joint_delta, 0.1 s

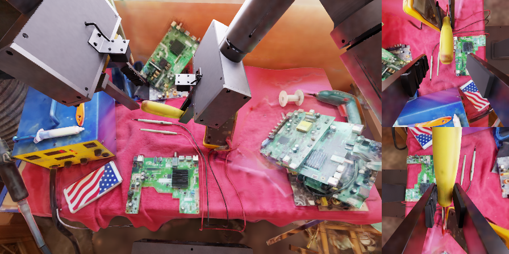R joints 155 -94 -108 -42 36 100 -54, 500 20 193, -12 45 -88, 99 6 -10, 19. L joints 30 92 -56 -78 -44 114 25, 500 109 267, 0 -37 -93, -100 1 0, 49. Camera 294 -10 529, 46 4 -89, 4 -100 -2

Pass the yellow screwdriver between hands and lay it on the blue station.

R498498507499495501498481 L500500500500500500500499
